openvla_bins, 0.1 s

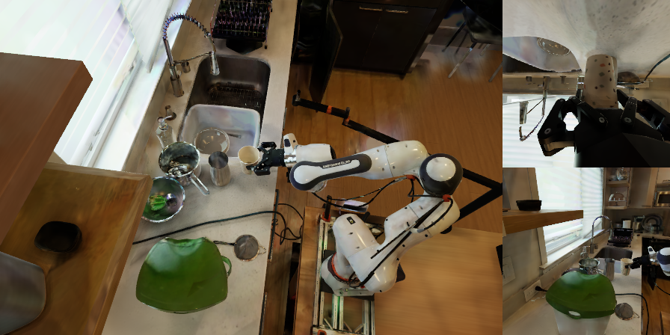R -7 -34 1255, -87 4 48, -23 85 -48, 79. Camera 1197, 0 -50 -86

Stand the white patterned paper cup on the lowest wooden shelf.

128 128 128 128 128 128 237
